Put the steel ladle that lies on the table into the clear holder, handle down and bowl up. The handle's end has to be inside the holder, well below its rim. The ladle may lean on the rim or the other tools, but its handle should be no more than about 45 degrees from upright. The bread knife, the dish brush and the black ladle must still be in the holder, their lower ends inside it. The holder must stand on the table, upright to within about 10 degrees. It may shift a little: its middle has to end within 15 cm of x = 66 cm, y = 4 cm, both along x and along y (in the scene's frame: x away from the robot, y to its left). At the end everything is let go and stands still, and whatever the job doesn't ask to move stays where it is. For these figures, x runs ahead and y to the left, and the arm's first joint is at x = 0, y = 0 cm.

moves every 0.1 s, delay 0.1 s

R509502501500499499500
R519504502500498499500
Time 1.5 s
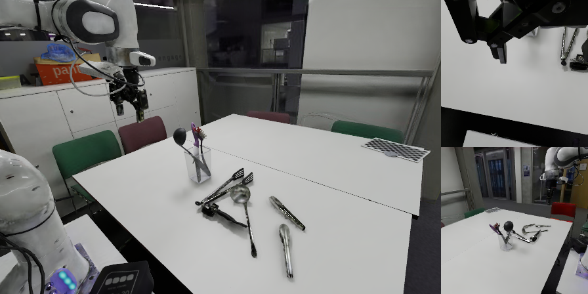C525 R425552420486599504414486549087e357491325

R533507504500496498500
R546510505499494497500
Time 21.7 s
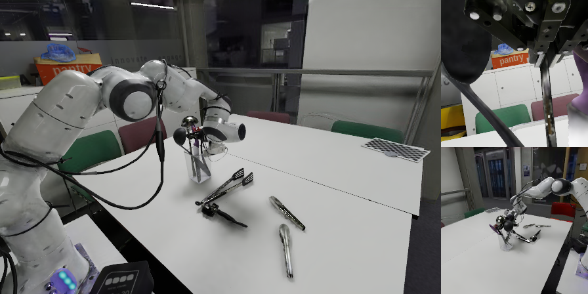C525 R453603512425525561434483427010e436524394

R499506498
R499505498
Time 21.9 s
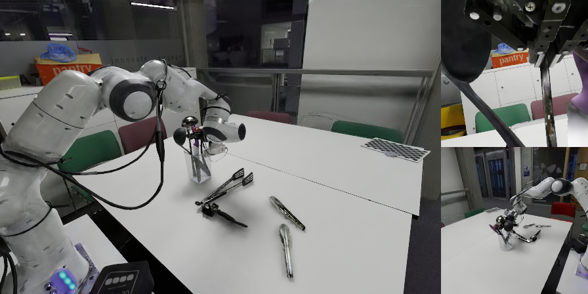C525 R454603512425526561434483427010e436524394

R498504499
R498502499
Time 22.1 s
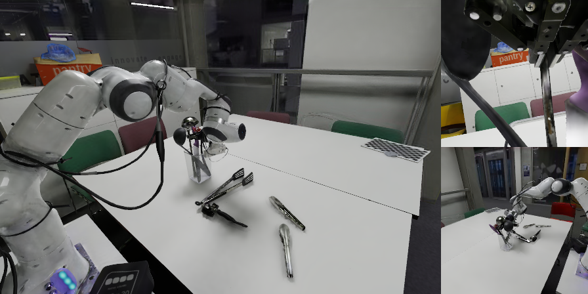C525 R454604511425527561434483427010e436524394

R498501499
hold
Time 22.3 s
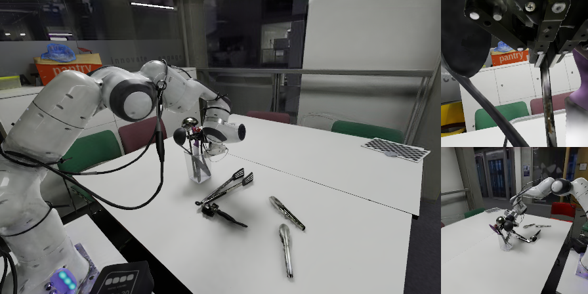C525 R454604511425527561434484427010e436524394

hold
hold
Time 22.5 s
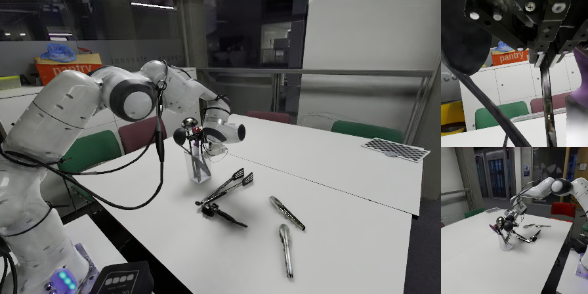C525 R453605511425527561434484426010e436524394

R499498500
R499498500
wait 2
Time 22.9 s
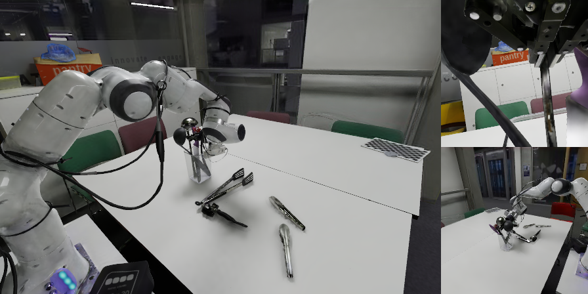C525 R453605511425527561434484426010e436524394

hold
R501498499
R501498499
R501498499
R501498499
hold
R500499499500500500516
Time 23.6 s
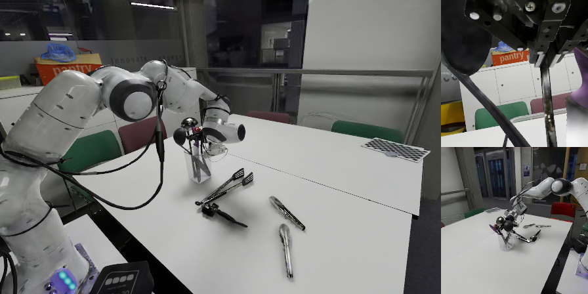C525 R453605511425527561434485426010e436524394

R499499499500500500516
R499499500500500500516
